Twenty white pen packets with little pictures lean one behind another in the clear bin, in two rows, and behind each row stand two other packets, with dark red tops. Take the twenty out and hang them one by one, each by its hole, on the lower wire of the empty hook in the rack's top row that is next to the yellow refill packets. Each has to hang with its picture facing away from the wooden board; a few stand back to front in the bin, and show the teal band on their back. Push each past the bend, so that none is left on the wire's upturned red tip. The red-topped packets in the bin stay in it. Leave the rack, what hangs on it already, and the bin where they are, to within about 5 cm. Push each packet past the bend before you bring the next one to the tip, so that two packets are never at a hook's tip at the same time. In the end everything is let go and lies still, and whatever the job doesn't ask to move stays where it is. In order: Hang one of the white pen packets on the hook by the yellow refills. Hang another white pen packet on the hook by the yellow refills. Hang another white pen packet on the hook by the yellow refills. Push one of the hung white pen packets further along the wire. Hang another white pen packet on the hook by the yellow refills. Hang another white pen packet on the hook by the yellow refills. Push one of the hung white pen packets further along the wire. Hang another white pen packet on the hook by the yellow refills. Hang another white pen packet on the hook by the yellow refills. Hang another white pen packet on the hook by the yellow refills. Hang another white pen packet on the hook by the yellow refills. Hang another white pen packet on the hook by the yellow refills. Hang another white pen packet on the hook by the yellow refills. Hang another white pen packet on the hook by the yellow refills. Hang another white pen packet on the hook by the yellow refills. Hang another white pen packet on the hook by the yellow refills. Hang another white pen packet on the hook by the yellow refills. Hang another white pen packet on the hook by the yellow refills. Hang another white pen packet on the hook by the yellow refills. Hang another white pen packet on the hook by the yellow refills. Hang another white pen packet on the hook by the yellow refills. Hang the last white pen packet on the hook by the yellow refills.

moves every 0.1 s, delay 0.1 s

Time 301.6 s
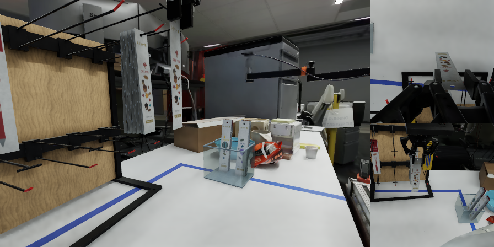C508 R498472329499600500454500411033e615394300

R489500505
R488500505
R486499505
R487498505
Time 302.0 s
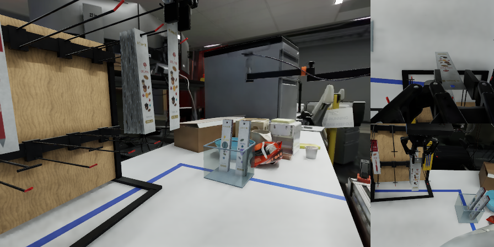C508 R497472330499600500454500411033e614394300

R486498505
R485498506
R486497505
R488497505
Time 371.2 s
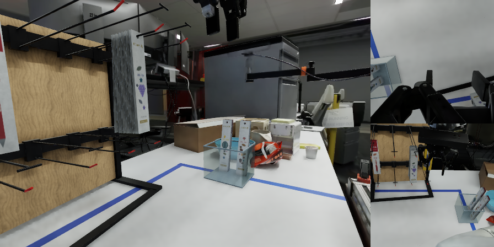C508 R519477338505600498426502433053e625399293

R530518520498519502500
R528518525499519502500
R526519530499520502500
R522518529500518502500
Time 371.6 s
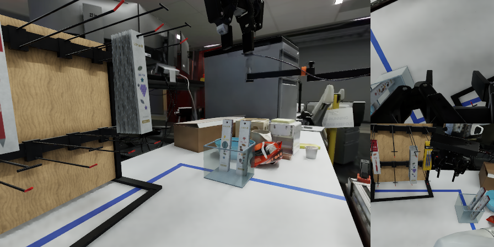C508 R527480346506600494414501448053e626400290

R518519533500519502500
R514520537501520502500
R510520535501518502500
R506521539500519502500
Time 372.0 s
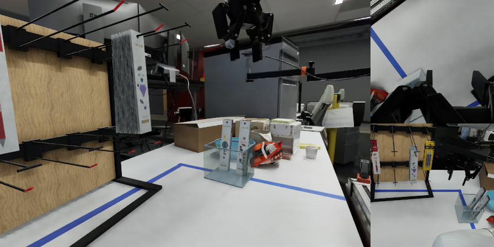C508 R533484356504600491406501465053e624400289

R504522541500520501500
R502520539500518501500
R499519542500519501500
R496517545500520501500
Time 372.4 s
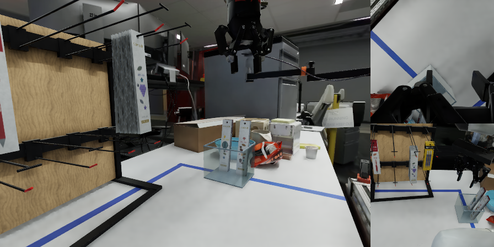C508 R536489366503599489402501483053e618397291

R494515542500518501500
R493515544500519500500
R491516546499520501500
R490514542499519501500
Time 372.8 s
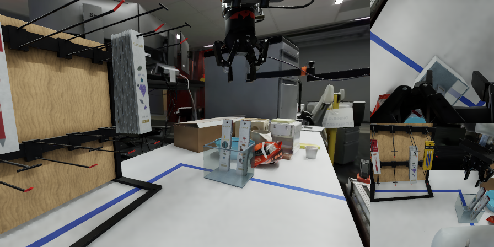C508 R536492377501599488400501499053e611394297

R488515544499520502500
R486516545499521502500
R486514541499519503500
R487517542498520503500
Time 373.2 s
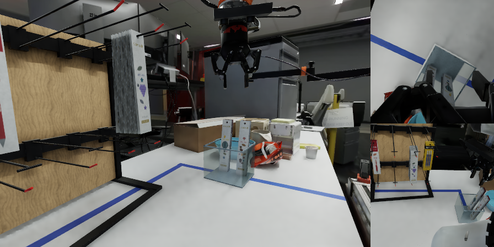C508 R536495389500599487401502517053e603392305

R488520543498521503500
R489519539499520503500
R490526538499520503500
R491529535499520503500
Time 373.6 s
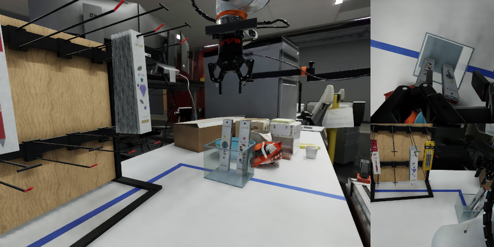C508 R535501401496599485407502537053e594391315

R492530532499520503500
R493530526500517502500
R494527519500513502500
R494523513501510502500
